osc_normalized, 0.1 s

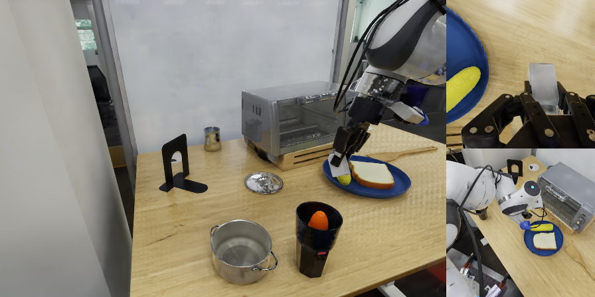R 489 -40 123, 18 28 -94, 12 95 30, 36. Camera 304 548 417, 66 -63 -42, -70 -72 -3

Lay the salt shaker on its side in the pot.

[0.025, 0.087, 0.002, 0.001, 0.040, -0.055, 1.00]
